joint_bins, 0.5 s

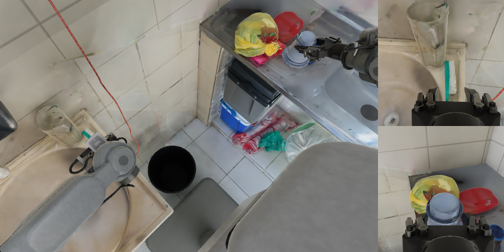R joints 9 -54 -54 113 95 -23 -13, 283 -677 201, 78 -24 -58, -29 -96 0, 65. L joints -45 -60 84 -111 -147 -4 -72, 539 65 94, 64 6 -77, 8 -100 0, 56. Camera 142 28 871, 28 -27 -92, -70 -72 0

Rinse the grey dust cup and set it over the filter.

118 130 130 124 140 133 138 68 124 126 133 128 125 126 131 158
